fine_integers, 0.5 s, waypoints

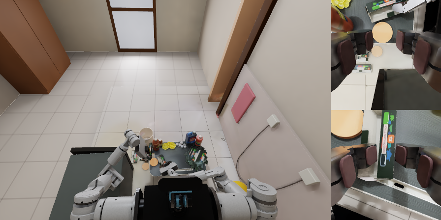R 464 22 37, 51 11 -85, 37 -92 10, 34. L 491 180 197, 1 -28 -96, -100 -3 -1, 57. Camera -86 66 1549, 65 -3 -76, -3 -100 2
46356,2205,3746,-29583,-6144,-8480,3361,49088,18023,19747,21011,-20509,3051,5745

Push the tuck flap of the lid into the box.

46284,2490,3603,-29370,-6018,-8352,3267,48820,17887,19606,20967,-20469,3020,5695
